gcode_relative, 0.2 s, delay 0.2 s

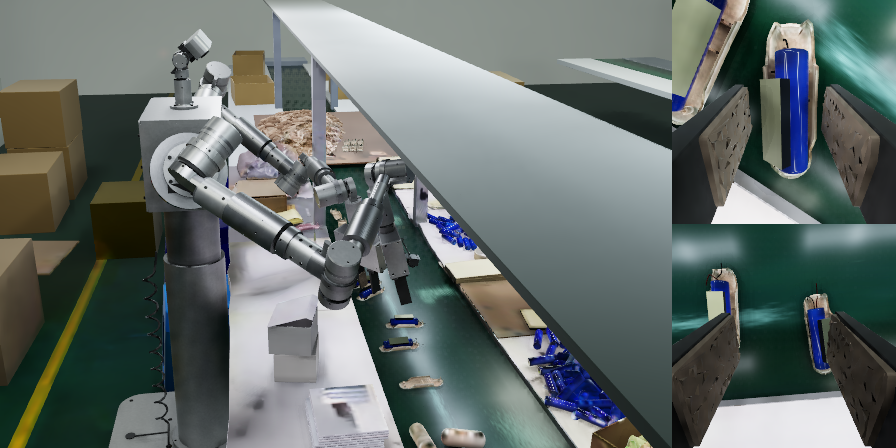R 438 -295 120, 26 -3 -97, -9 -100 0, 43. L 406 -50 32, 20 15 -97, 59 -81 0, 36. Camera 70 -1768 842, 13 93 -34, 99 -14 0

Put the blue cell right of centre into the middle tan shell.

T1 G91 G1 X0.0 Y0.0 Z0.0 A0.0 B0.0 C0.0 S42.7
T2 G91 G1 X-0.8 Y-0.6 Z8.9 A0.0 B0.1 C0.1 S42.4
